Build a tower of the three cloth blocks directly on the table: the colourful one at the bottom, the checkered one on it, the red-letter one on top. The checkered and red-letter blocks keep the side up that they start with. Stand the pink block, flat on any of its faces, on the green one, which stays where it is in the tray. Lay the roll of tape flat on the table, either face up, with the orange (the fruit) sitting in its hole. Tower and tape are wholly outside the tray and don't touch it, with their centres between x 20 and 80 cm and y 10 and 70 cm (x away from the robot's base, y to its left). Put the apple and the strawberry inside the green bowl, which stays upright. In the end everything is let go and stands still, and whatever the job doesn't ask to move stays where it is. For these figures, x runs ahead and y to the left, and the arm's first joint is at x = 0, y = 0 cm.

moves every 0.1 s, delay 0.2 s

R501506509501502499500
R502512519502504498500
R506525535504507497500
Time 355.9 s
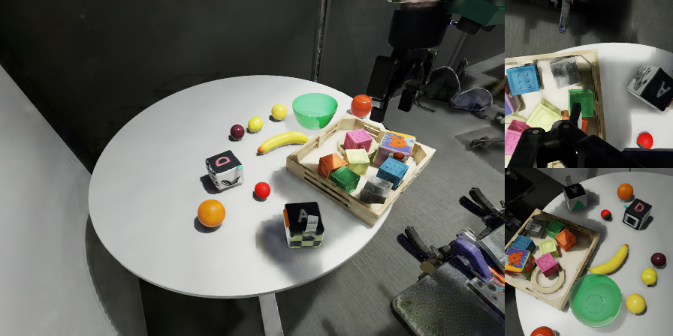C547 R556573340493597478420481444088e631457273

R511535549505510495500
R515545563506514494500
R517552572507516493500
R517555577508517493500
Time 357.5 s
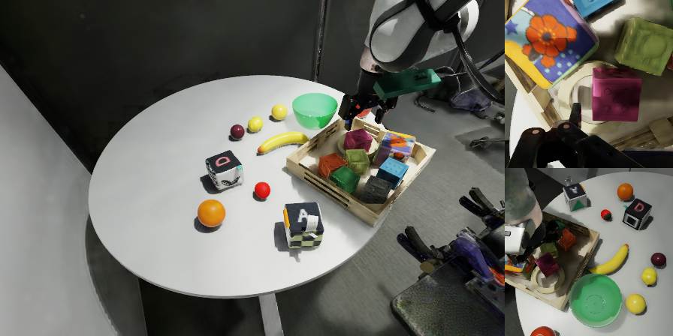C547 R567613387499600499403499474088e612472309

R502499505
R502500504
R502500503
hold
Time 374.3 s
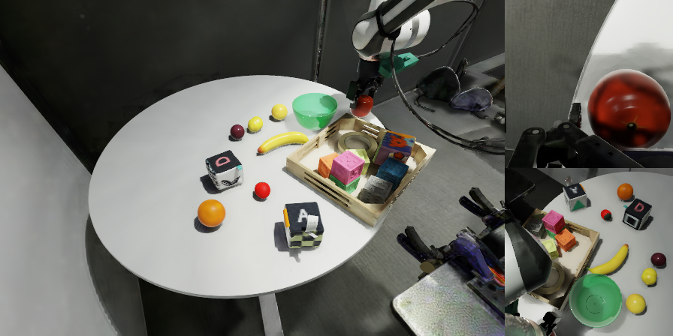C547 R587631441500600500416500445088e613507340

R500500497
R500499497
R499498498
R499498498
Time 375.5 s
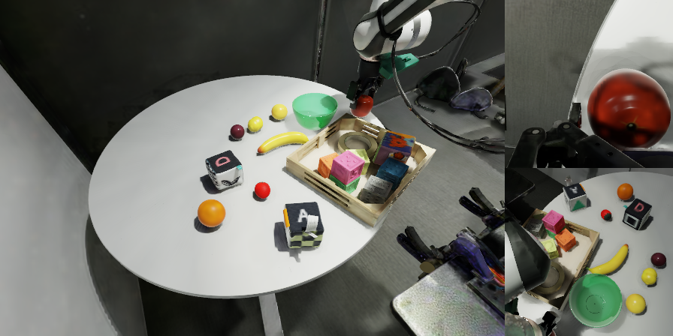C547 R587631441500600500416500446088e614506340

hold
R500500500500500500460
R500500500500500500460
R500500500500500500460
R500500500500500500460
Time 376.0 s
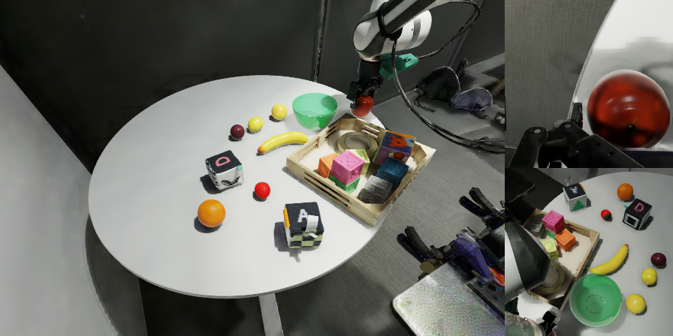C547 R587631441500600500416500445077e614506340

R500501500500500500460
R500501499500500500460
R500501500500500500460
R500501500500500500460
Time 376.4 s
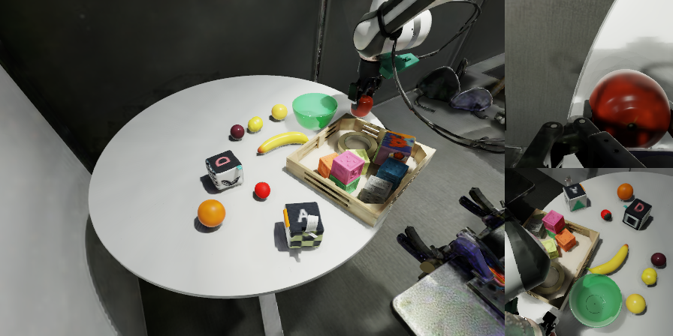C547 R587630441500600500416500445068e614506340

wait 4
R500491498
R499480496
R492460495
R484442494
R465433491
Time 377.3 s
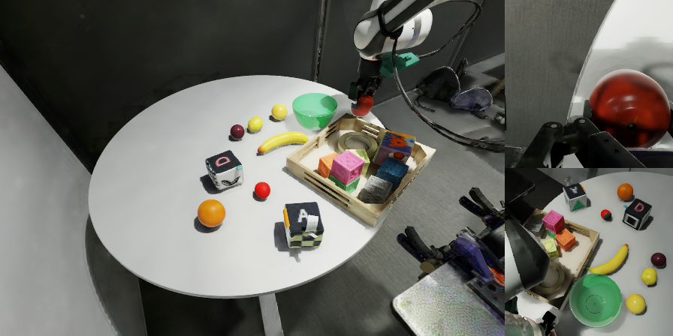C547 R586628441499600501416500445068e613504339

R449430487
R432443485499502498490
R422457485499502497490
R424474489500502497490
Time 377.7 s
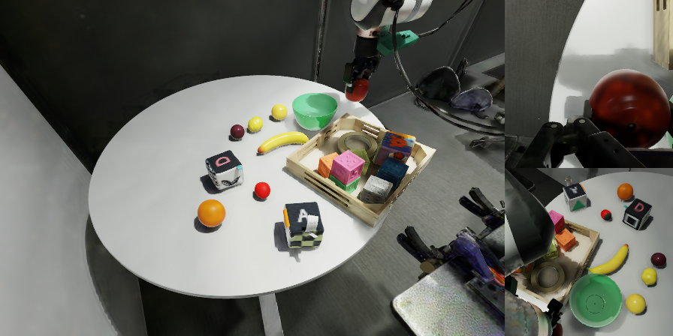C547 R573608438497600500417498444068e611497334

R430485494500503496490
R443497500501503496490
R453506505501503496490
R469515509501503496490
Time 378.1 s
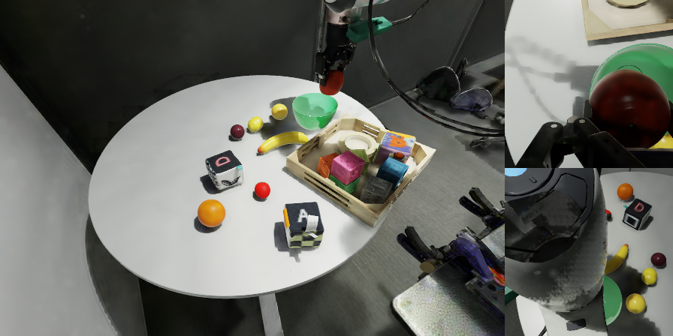C547 R549600431497600499417496444068e604496330

R482521510501502496490
R492517512502502496490
R497510512502502496490
R498504511502502496490
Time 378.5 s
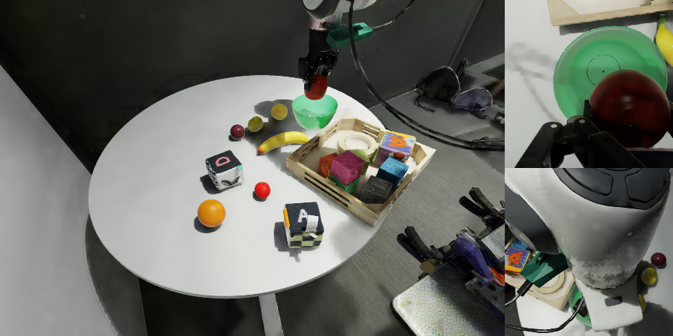C547 R542605430497600498417496444068e600501331

R498500511502502497490
R499500510502502496490
R499500509502502496490
R499501508502502497490
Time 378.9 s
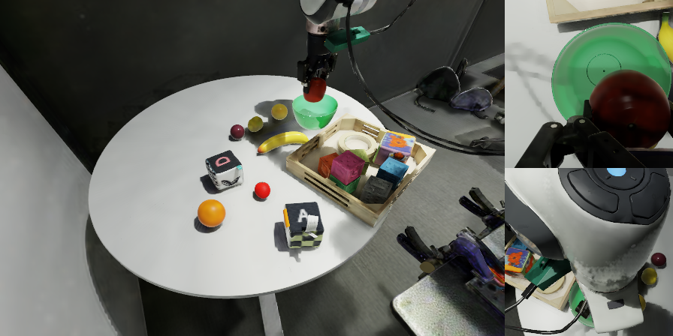C547 R542605431497600498417497444068e599503332

R498501506
R498500504
R500498502
R501498501
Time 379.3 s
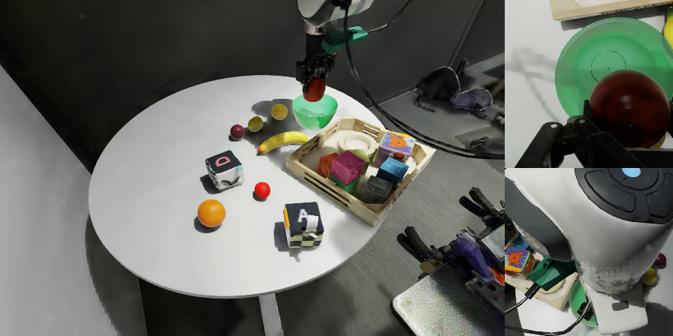C547 R541606433500600500416499446068e599505332

R501498500
R501499499
hold
R501500498
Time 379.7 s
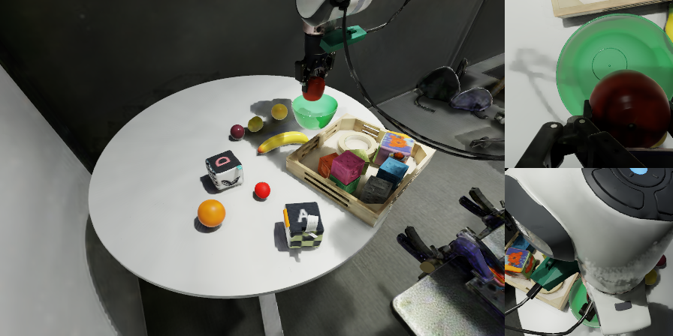C547 R541606433500600500416500446068e598505333

R501500498
R501500498
R501500498
R501500498
R501500498
R501500498
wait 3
R500498499
R500498499
R498505503
R496513507
R496526507
R496537507
R496544508
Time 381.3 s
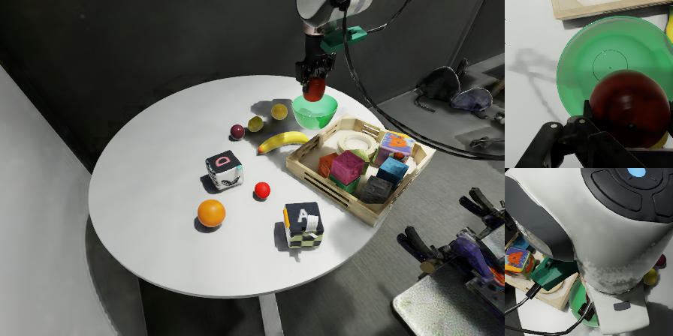C547 R542607432501600499416500446068e598506333

R495545509
R494541510
R494536510
R493530511
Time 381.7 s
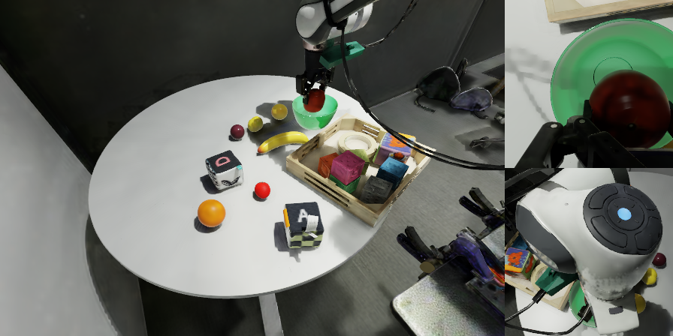C547 R542619432501600499416501446068e597511334

R492526511
R494521508
R495518506
R495513505
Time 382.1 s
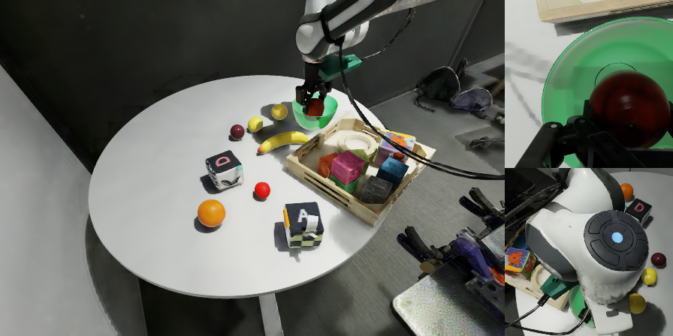C547 R542626432502600499416501446068e597515335

R495509505
R495507505
R495506505
R495506505
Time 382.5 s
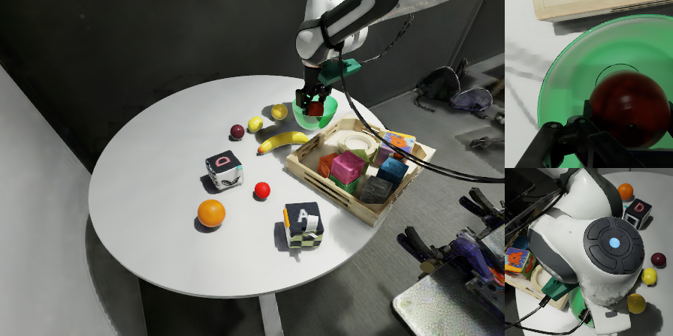C547 R542627432501600499416501446068e596516336

R495506504
R496505504
R496503503
R496501502
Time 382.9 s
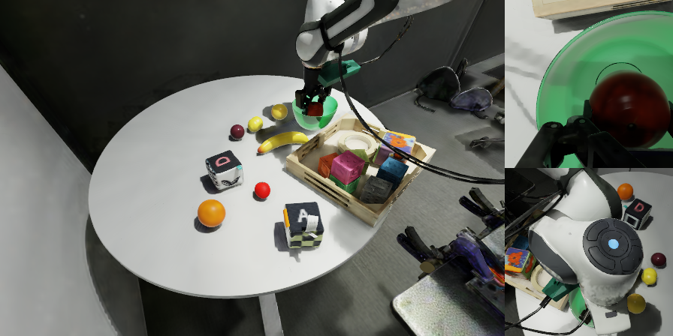C547 R542629433501600500416501446068e596517336

R497499502
R498499501
hold
hold
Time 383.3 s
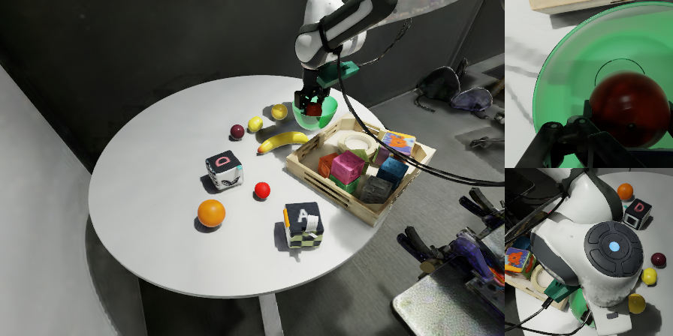C547 R541629434500600501416500446068e596518336

R501500498
R501500498
R501499498
R502499498
R502499498
R502499498
R502499498
R501499499
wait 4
R501499499500500500514
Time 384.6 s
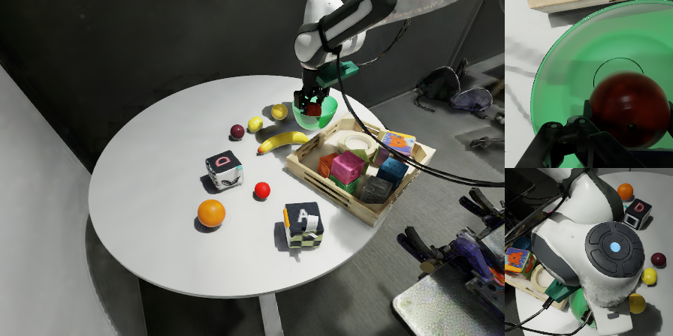C547 R541629433500600500416500446068e596518336

R501499499500500500512
R501499499500500500512
R501499499500500500507
hold
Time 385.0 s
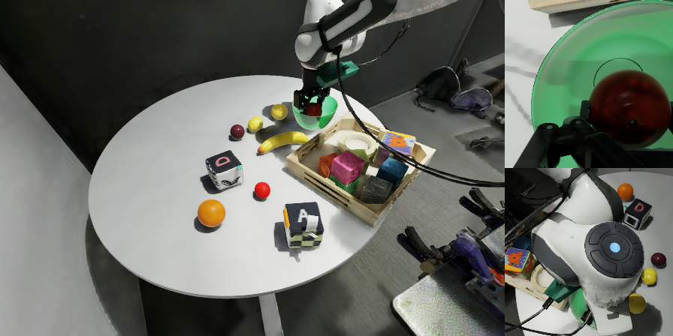C547 R541629433500600500416500446080e596518336

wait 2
R501490497
R502480495
R501463493
R500449490
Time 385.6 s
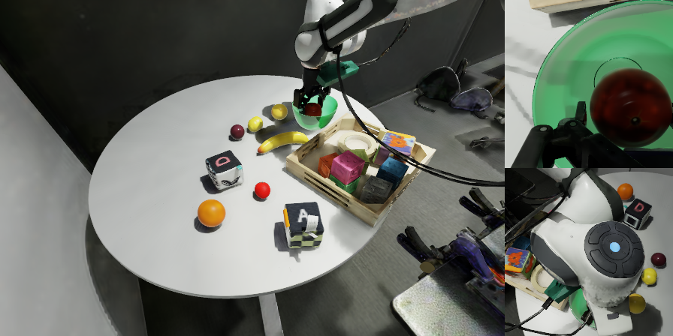C547 R541628434500600500416500446080e596516336

R489447473
R479451456
R468471438
R462490426
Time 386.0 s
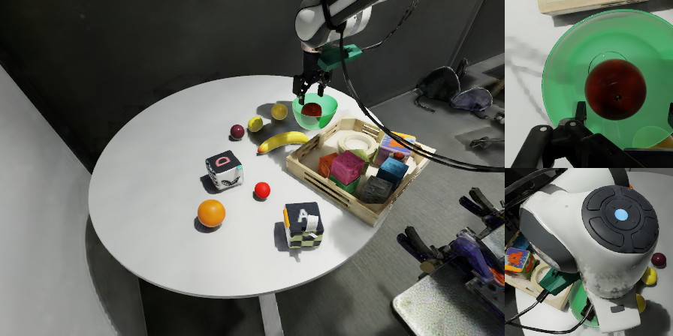C547 R538613430498600500417499445080e596507332

R461504422501502498500
R463511423502503498500
R466511426502503498500
R467509428503503499500
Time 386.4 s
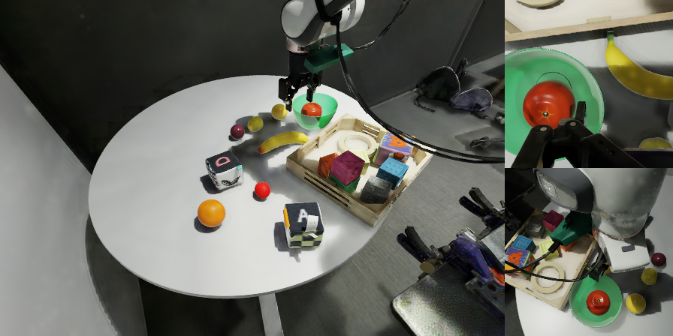C547 R524611407499600497417498444080e593496323

R467507430504503499500
R467506431504502499500
R467505434504502499500
R467505437504502499500
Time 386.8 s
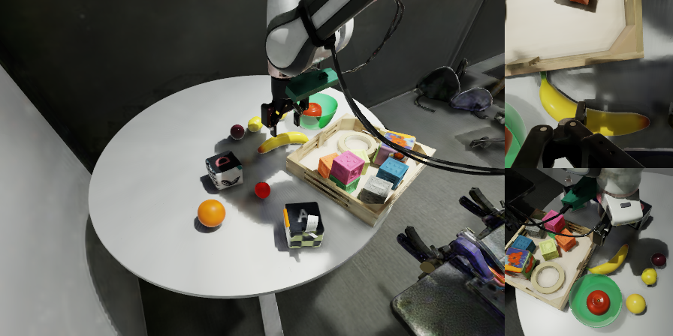C547 R512614383499600496417497444080e589491314

R470505445505502499500
R473506452505502499500
R477508464505502500500
R480510472504502500500
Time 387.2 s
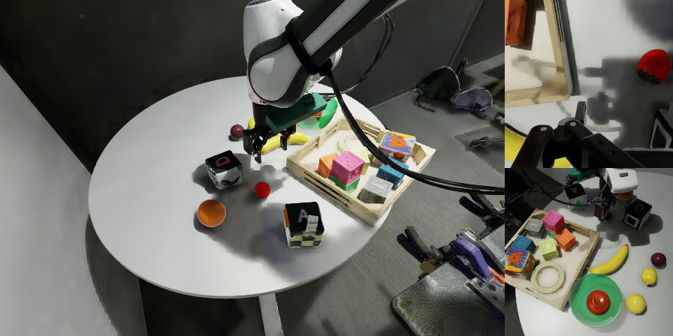C547 R501616362500600496417498444080e585488306

R487512484504502500500
R491514492504503500500
R495512501505502500500
R496509506505502500500
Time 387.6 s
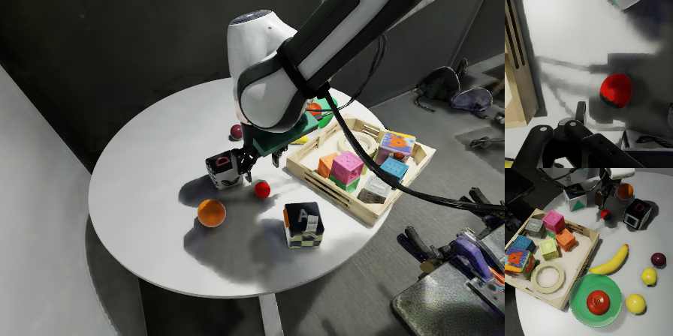C547 R497618352500600496417498444080e583488303

R496507508505502500500
R495506509504502500500
R495505509504502500500
R495505509504502500500
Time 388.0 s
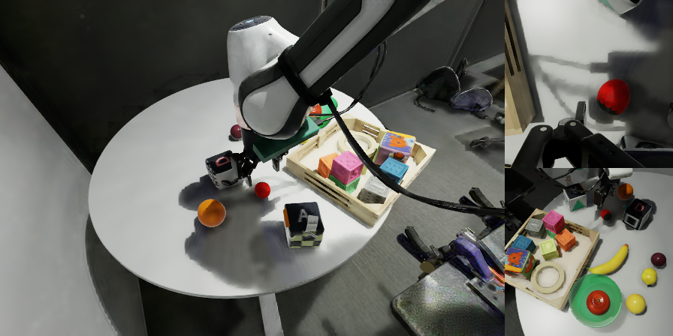C547 R497619351500600496417498445080e582488302

R495505508504501500500
R496505506
R496503504
R497501503
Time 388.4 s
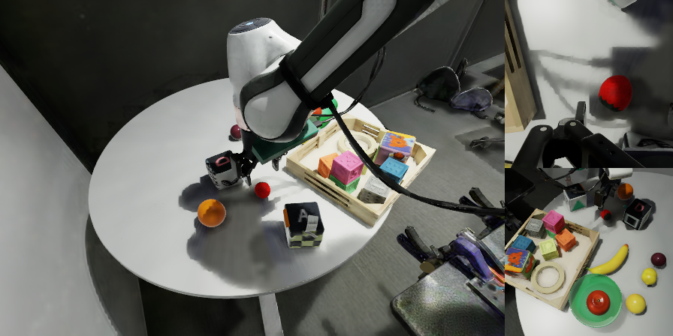C547 R497620352500600500416500446080e582489302

R497499502
R499499501
hold
hold
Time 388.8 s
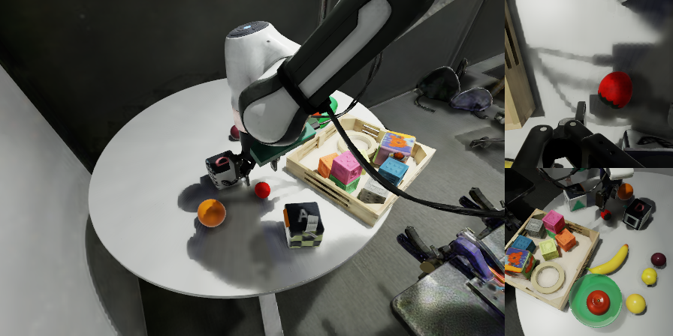C547 R496621353500600501416500446080e581490302

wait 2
R499508501
R497515502
R496525502
R496531503
R496532503
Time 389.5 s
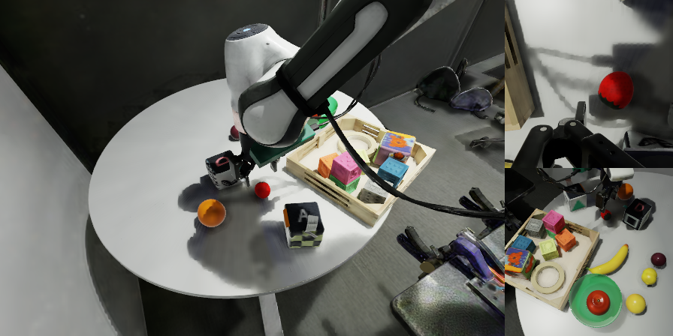C547 R496623353501600500416501446080e580492303

R496530503
R498524501
R500518500
R500510500
